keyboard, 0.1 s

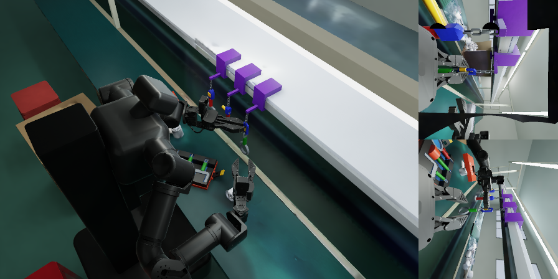R 139 1061 788, 9 9 99, 100 0 -9, 40. L 139 1009 943, 94 -3 -33, -33 1 -94, 14. Camera 1292, 0 76 65, 100 1 0

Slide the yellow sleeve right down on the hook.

L> r1 x5
